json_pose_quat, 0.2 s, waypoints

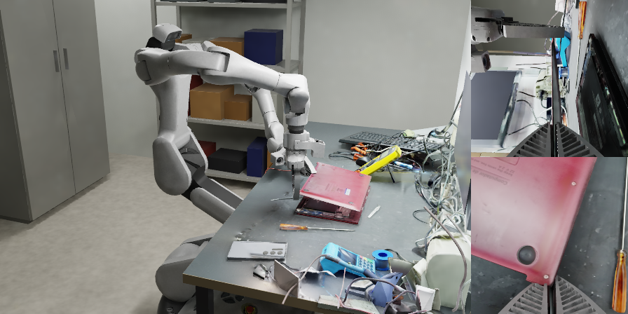R 282 -146 77, 3 1 -100, 34 -94 0, 5. L 295 63 86, 64 -76 -3, -5 -1 -100, 3. Base. Camera 644 -1729 810, -33 88 -34, 94 35 0
{"right": {"position": [0.282, -0.146, 0.077], "rotation": [0.004, -0.985, -0.172, -0.015], "gripper": 0.005}, "left": {"position": [0.295, 0.063, 0.086], "rotation": [0.226, -0.259, 0.667, -0.660], "gripper": 0.003}, "base": [0.000, 0.000, 0.000]}

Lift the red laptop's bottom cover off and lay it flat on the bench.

{"right": {"position": [0.302, -0.167, 0.073], "rotation": [0.004, -0.987, -0.159, -0.010], "gripper": 0.000}, "left": {"position": [0.280, 0.063, 0.089], "rotation": [0.231, -0.255, 0.664, -0.664], "gripper": 0.000}, "base": [0.000, 0.000, -0.001]}
